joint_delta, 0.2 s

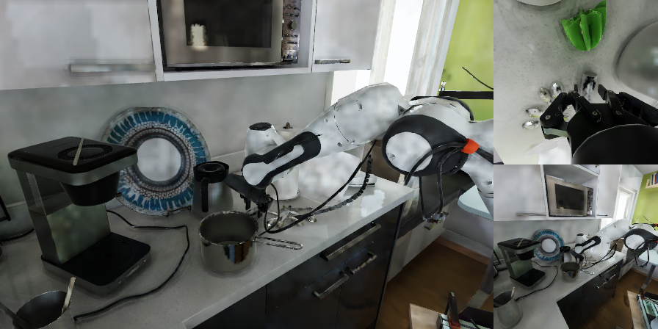R joints -11 35 -12 -90 0 136 85, 688 -288 27, 13 -18 -98, 95 -26 18, 54. Camera 325 531 558, 40 -84 -36, -90 -43 0

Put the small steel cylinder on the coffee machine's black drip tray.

R500500500500500500500460
